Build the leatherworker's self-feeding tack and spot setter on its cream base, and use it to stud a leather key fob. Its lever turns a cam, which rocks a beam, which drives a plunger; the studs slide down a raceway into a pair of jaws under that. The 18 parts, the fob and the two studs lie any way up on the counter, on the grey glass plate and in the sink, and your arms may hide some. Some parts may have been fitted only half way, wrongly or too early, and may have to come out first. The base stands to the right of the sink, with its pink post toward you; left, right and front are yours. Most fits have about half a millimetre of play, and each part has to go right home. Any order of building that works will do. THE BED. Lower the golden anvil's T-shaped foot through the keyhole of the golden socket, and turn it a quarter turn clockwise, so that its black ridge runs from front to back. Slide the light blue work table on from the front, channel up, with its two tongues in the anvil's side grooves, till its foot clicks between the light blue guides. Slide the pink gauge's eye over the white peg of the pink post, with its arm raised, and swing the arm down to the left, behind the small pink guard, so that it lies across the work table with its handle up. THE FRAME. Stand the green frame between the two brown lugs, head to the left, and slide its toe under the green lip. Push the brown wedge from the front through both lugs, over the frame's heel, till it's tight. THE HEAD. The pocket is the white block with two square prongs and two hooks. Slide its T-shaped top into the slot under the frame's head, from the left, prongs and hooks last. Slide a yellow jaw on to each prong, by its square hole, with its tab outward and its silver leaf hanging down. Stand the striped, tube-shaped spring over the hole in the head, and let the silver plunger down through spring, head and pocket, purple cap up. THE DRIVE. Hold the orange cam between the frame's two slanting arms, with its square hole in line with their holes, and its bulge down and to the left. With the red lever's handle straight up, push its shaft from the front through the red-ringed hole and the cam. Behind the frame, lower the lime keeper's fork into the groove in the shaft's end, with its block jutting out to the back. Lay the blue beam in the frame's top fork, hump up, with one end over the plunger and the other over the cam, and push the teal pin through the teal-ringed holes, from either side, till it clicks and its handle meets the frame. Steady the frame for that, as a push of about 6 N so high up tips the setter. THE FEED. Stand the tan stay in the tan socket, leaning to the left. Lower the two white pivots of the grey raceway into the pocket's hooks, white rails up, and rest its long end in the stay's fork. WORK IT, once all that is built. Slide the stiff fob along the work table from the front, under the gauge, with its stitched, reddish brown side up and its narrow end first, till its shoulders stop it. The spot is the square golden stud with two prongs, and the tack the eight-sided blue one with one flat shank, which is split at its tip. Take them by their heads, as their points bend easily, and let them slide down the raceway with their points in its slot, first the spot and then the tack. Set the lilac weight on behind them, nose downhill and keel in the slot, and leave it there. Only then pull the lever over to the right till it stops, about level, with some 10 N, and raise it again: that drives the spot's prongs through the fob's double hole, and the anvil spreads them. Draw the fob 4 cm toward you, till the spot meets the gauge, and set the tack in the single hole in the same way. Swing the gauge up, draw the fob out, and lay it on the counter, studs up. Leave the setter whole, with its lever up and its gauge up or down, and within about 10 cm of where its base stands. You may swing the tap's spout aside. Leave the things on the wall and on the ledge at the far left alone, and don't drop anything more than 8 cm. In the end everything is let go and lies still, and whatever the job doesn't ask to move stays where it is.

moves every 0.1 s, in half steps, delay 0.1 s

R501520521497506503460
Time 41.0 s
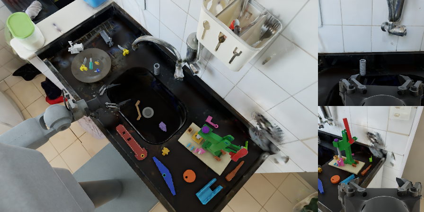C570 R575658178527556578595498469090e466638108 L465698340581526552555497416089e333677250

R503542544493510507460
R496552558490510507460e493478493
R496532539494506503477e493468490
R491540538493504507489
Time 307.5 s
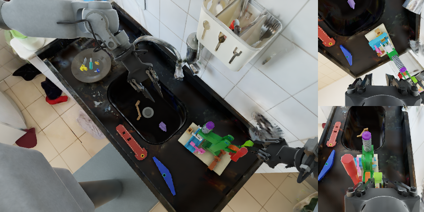C570 R576669276463586534568500574017e538578192 L501654312553568449585462537033e372603355

R499504499e497492506
Re497492506
hold
hold
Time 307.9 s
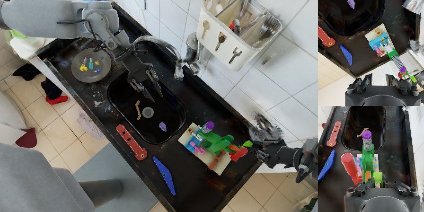C570 R576669276463586534568500574017e538577193 L501654312553568449585462537033e372603355

hold
hold
hold
hold
hold
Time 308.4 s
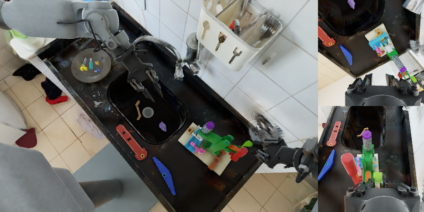C570 R576669276463586534568500574018e538577193 L501654312553568449585462537033e372603355

hold
R500506500
R500512500
R499516499
R499518499
R499514499
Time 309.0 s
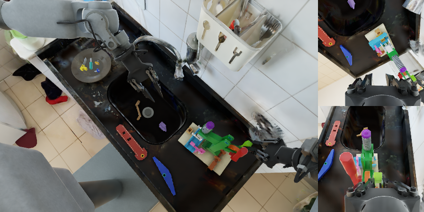C570 R577671276463586534568500574018e538578193 L501654312553568449585462537033e372603355

R496518496
R496522496
R496522496e498496510
R495522494e498496510
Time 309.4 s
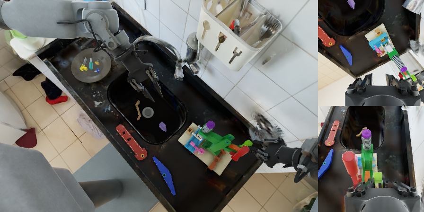C570 R577671277463586535568499574018e538578193 L501654312553568449585462537033e372603355

R495522494
R495522494
R495522494
R495522494
R495522494
R495522494
R495522494
R495522494
R495522494
R495522494
R495522494
R495522494
R496518496
R496514496
R496510496
R497506497
R499502496
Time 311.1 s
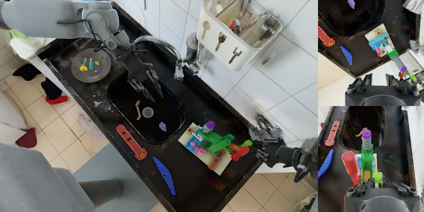C570 R577671277463586535568499574017e538577194 L501654312553568449585462537033e372603355

R500500497499498501490
R499504496
R499508499
R499508499
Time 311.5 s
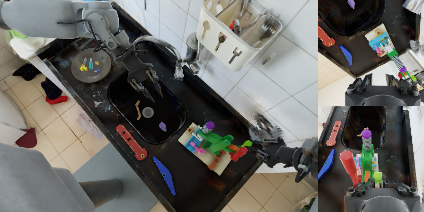C570 R577671276462586534567500574017e538577195 L501654312553568449585462537033e372603355

R496506498e497494511
R497506500e497494514
R499508499
R499506499
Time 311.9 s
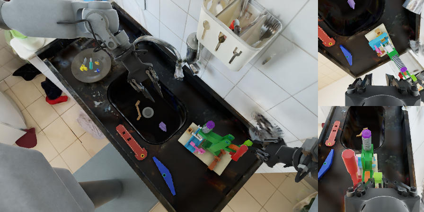C570 R577671277463586534567500574017e537576196 L501654312553568449585462537033e372603355

R500506497
R500506497
R500506497
R499506496
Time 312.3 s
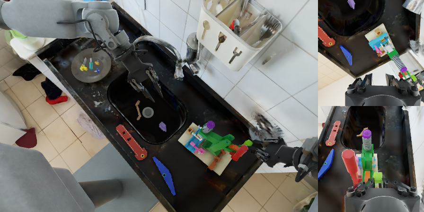C570 R577671277462586534567500574017e537576196 L501654312553568449585462537033e372603355

R497506494
R497506494
R496506496
R497510497e498496510
R497514497e498498513
R499518496
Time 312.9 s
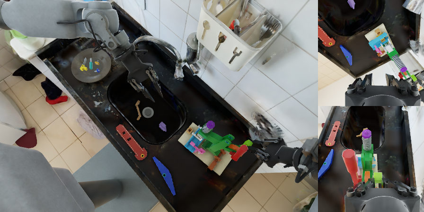C570 R577671277462586535567499574017e537575196 L501654312553568449585462537033e372603355

R497522497
R497526497
R499528496
R499526496
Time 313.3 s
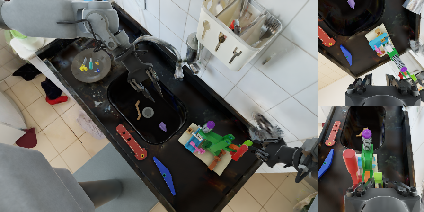C570 R577671277463586535567499574017e537575197 L501654312553568449585462537033e372603355

R497526494
R496526493
R496526493
R496526493
R496526493
R496526493
R496526493
R496526493
R496526493
R496526493
R496526493
R496526493
R496526493
R496526493
R497520494
R497516494
R497512494497500503490
R499508496
